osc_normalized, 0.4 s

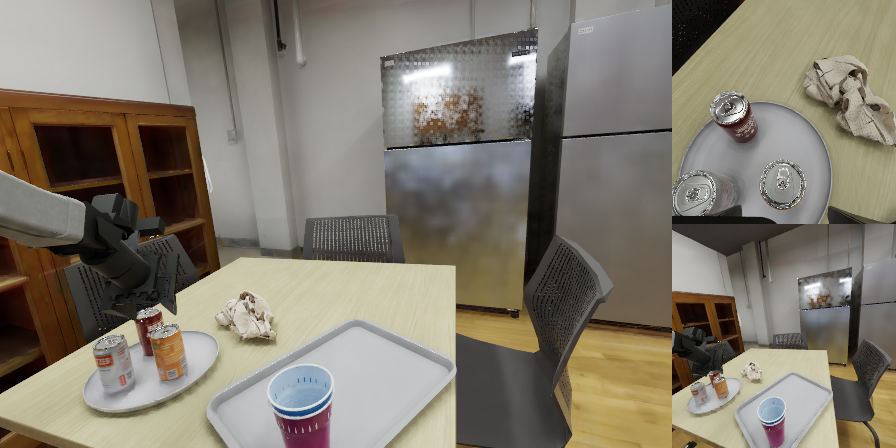R 454 154 166, 68 23 -70, 33 -95 0, 74. Camera -31 -349 452, 94 24 -23, 23 -97 -8

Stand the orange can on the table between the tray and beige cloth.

[0.107, 0.040, -0.219, 0.007, 0.000, -0.002, -1.00]
